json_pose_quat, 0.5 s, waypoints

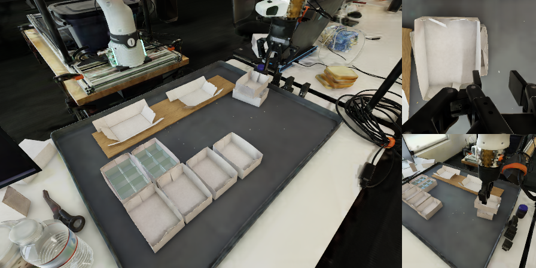R 602 256 136, 1 0 -100, 99 17 1, 37. Camera 919 -362 469, -52 47 -72, 66 75 1
{"arm": {"position": [0.602, 0.256, 0.136], "rotation": [0.002, 0.646, 0.763, 0.002], "gripper": 0.037}}

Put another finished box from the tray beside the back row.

{"arm": {"position": [0.589, 0.249, 0.140], "rotation": [-0.002, 0.653, 0.757, 0.000]}}
